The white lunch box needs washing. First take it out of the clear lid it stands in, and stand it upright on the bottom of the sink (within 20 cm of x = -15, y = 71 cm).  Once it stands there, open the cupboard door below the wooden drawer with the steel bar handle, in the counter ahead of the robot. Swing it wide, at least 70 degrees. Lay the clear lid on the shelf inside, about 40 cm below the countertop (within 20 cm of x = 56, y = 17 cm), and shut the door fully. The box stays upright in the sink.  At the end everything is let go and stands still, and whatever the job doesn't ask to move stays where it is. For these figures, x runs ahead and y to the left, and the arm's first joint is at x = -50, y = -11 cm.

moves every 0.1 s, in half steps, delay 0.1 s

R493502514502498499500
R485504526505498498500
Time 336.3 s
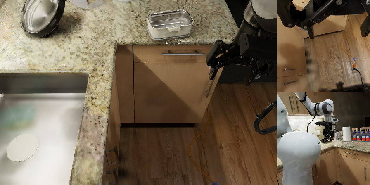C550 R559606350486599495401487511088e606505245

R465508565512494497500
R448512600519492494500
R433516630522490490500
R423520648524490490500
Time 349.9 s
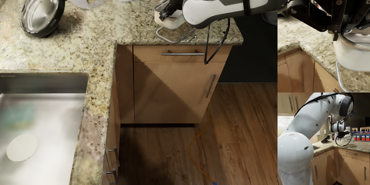C550 R524621448465583544435512425005e608540325

R497504503
R497502503
R497500503
R497500503
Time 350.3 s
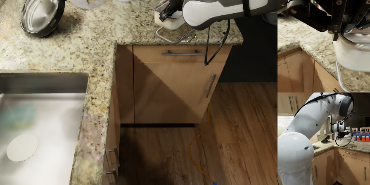C550 R524622448464582544435512425005e607540325

R497500503
R497500503
R497500503
R497500503
R497500503
R497500503
R497500503
R497500503
R497500503
R485500491500496500495
R471502478
R436502443500490500495
R409502411500486500495
R384502381499484498495
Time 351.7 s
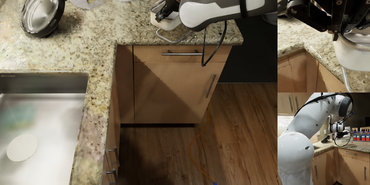C550 R518622445462582543437512423005e606539325

R378500361498484496495
R380496352500484496495
R386492349502484495495
R393492351501486493495
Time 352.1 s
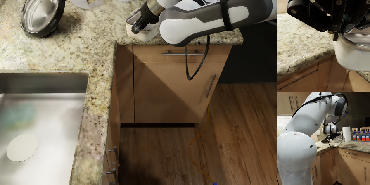C550 R495623427456581538446510417005e598537322

R399494354501486493495
R401494360503486492495
R401496364504486494495
R400496367504486494495
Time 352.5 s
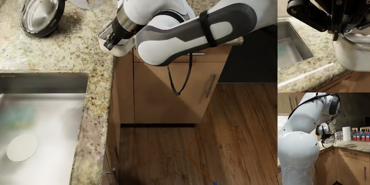C550 R470622402452582532456509411005e588534317

R396496369504488494495
R395496371504488494495
R392494375504486494495
R390492380505486496495
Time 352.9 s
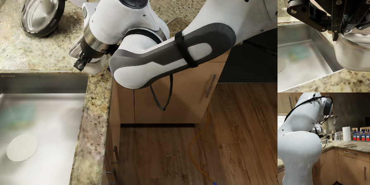C550 R450623380449582527465509407005e578533312

R388492383505486496495
R383496388504488494495
R377502388504486494495
R374518394502486495495
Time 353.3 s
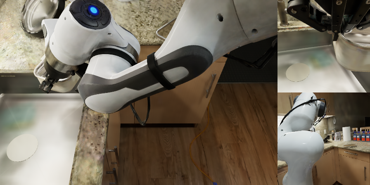C550 R433621361447582524473510404005e569535307

R372532399503484497495
R387566417503488497495
R399592433503490497495
R421622458503496497495
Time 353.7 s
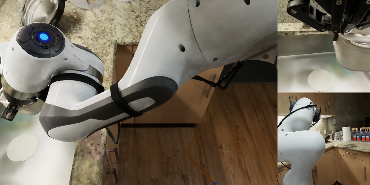C550 R414625341446582519482511402005e558542303

R438640477
R457632497
R468616507
R479580516
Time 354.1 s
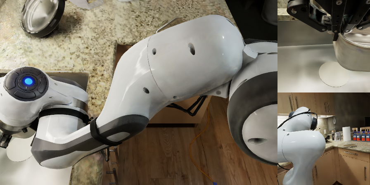C550 R406648334447583517485510402005e547556302

R484552518
R488522518
R492504517
R493496514
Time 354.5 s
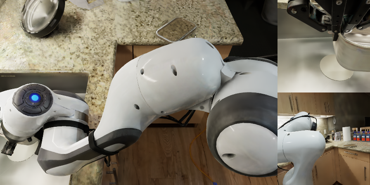C550 R404655335447583517484510402005e544563302

R497494512
R499498507
R502502504
hold
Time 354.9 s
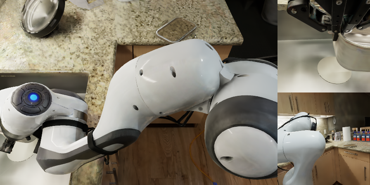C550 R404654336446582519484512402005e544563301

hold
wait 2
R500514500
R499530498
R495564498
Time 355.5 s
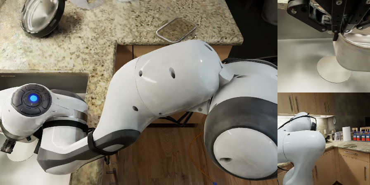C550 R404656336447583519483512402005e543565301

R490592498
R488602497
R484600498
R483582501
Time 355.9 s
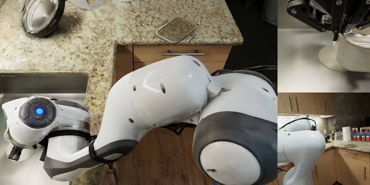C550 R405668336448583519484512402005e541571300

R482564504
R485542506
R486526508
R488512507
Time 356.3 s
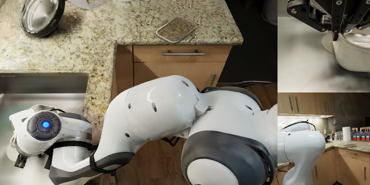C550 R403679335447583519483512402005e539580299

R493506505
R497506503
R499504503
R499504503
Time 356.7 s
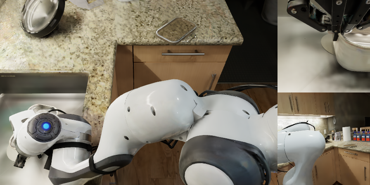C550 R403679335447582519483512402005e539582299

R499504503
R499504503
R501504502
R500504500
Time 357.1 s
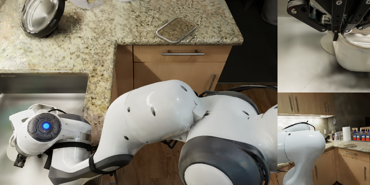C550 R402679336447582520483512402005e539582299

R502504499
R502504499
R502504499500498500535
R502504499500498500535
R502504499498498501534
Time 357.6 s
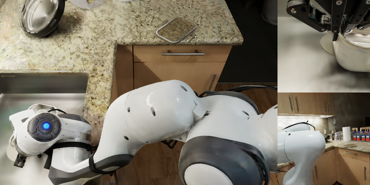C550 R402679336447582520483513402011e539582299

R502504499498500501524
R502504499497500499515
R502506499497500499506
R502506499
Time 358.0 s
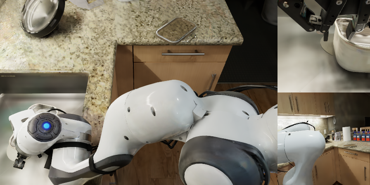C550 R402679336446582519484513402040e539582299

R501504497
R501504497
R501504497
hold
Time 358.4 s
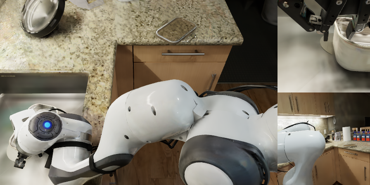C550 R402679336446582519484512402040e539583299

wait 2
R503498497
R505494496
R514480492
R524466490
R536444487
R548424485
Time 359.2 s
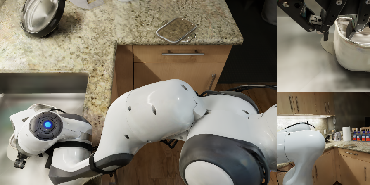C550 R402679335446582518485511402040e539581300

R562396497
R572374505503504497500
R581362515502504495500
R586360517502504495500
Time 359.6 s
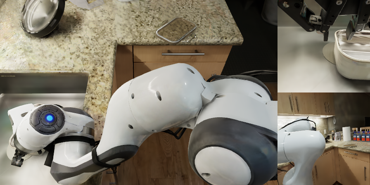C550 R405668334444581517485511402040e542571301

R584374513501504493500
R581390506501504493500
R572418499500502491500
R563440494500502491500
